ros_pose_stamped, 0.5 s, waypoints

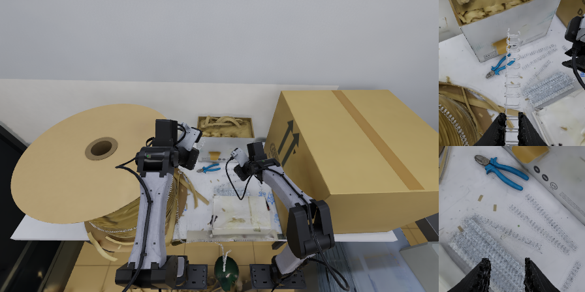R 407 -48 219, 47 37 -80, 69 -72 7, 28. L 334 141 429, 62 -30 -73, -44 -90 0, 12. Camera -72 57 959, 64 -2 -76, 0 -100 2
right_pose: {position: {x: 0.4066, y: -0.0478, z: 0.2195}, orientation: {x: -0.877, y: -0.363, z: -0.302, w: 0.086}}
right_gripper: {position: 0.0277}
left_pose: {position: {x: 0.3336, y: 0.1406, z: 0.4292}, orientation: {x: 0.905, y: -0.213, z: 0.359, w: 0.082}}
left_gripper: {position: 0.0118}

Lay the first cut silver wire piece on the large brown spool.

right_pose: {position: {x: 0.4562, y: -0.0107, z: 0.1778}, orientation: {x: -0.792, y: -0.487, z: -0.341, w: 0.138}}
right_gripper: {position: 0.0261}
left_pose: {position: {x: 0.3162, y: 0.2162, z: 0.4759}, orientation: {x: 0.911, y: -0.081, z: 0.402, w: 0.034}}
left_gripper: {position: 0.0000}
